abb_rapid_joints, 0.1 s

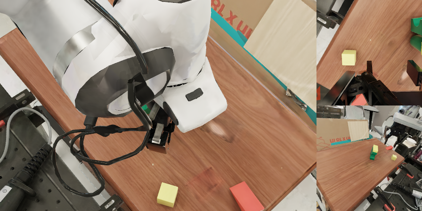R joints -24 11 13 -138 -10 150 50, 489 -92 113, -1 -2 -100, 80 61 -2, 58. Camera 290 -321 812, 27 34 -90, 78 -62 0
MoveAbsJ [-24.2,11.4,13.1,-137.7,-9.7,149.5,49.9], vmax, fine, tool0;
g_MoveTo 58.0;

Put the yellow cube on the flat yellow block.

MoveAbsJ [-27.3,10.1,12.4,-141.0,-6.9,151.9,44.4], vmax, fine, tool0;
